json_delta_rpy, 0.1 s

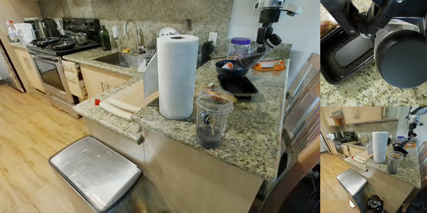R 622 -265 180, -10 9 -99, 16 -98 -10, 54. Camera 259 585 378, 69 -50 -52, -60 -80 -2

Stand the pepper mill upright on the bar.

{"arm": {"position": {"x": -8.3, "y": 11.4, "z": 4.8}, "rotation": {"roll": 0.0, "pitch": 2.1, "yaw": -1.4}, "grip": 0.16}}
